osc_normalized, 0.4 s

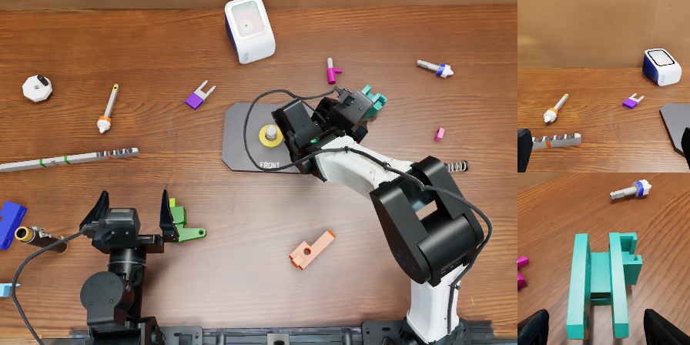R 443 -158 64, 63 -60 -49, -70 -72 -2, 62. L 244 248 178, 100 -1 -10, -1 -100 -1, 98. Camera 49 44 896, 31 -1 -95, -2 -100 0

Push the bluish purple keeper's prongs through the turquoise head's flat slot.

[0.045, -0.044, -0.035, -0.001, -0.006, 0.004, -0.28, 0.000, 0.000, 0.000, 0.000, 0.000, 0.000, -0.99]
